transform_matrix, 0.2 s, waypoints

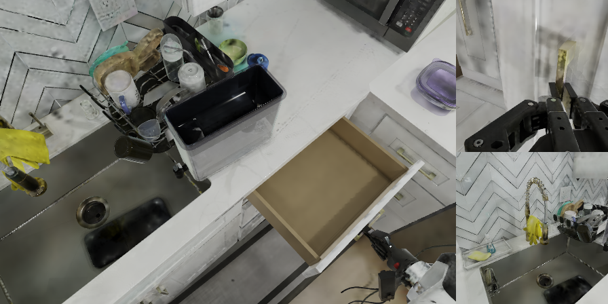R 546 -425 102, 71 52 -48, 32 37 87, 11. Camera 253 -13 1118, 44 7 -89, 16 -99 0
matrix: -0.631 0.319 0.707 0.546 0.769 0.371 0.520 -0.425 -0.097 0.872 -0.480 0.102; gripper: 0.011

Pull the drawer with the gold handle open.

matrix: -0.638 0.323 0.699 0.531 0.763 0.388 0.517 -0.446 -0.104 0.863 -0.494 0.099; gripper: 0.000
